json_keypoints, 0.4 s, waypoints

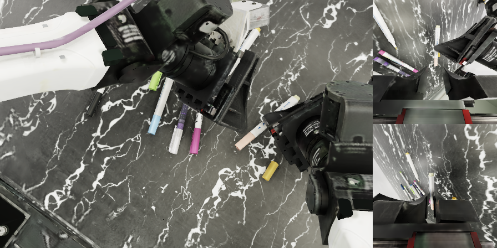R 369 -22 57, 44 40 -81, -25 -81 -53, 12. L 328 34 93, 26 -64 -72, -10 -76 64, 38. Camera 178 -4 760, 15 12 -98, 58 -82 -2
{"right": {"points": [316.0, -69.1, 153.6, 372.4, -8.8, 65.2, 364.6, -34.3, 48.4]}, "left": {"points": [297.1, 111.2, 179.7, 325.7, 11.9, 112.1, 331.2, 56.0, 74.7]}}

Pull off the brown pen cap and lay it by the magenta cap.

{"right": {"points": [319.1, -67.5, 167.5, 376.2, 3.3, 88.6, 373.5, -11.7, 75.7]}, "left": {"points": [296.6, 99.7, 167.0, 325.8, -0.4, 100.9, 332.1, 43.1, 63.2]}}
